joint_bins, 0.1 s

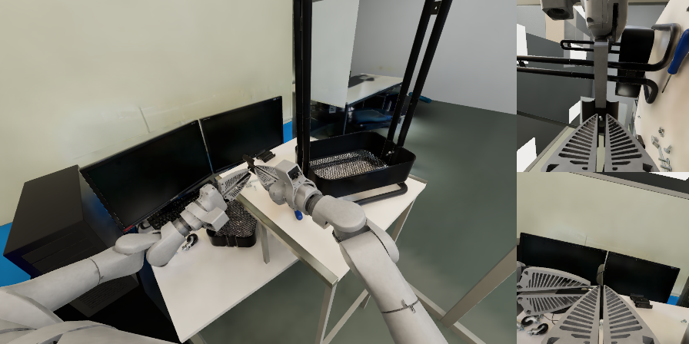R joints -50 -2 -29 -115 -13 -25 24, 593 185 157, 68 72 -10, 72 -65 23, 2. L joints 59 66 22 -92 34 -26 40, 585 227 143, 79 -57 21, 9 -23 -97, 10. Base. Head 13 36. Camera 46 35 547, 79 22 -58, 20 -98 -9

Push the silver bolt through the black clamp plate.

128 128 128 128 128 128 128 0 128 128 128 127 128 128 127 11 128 128 128 128 128
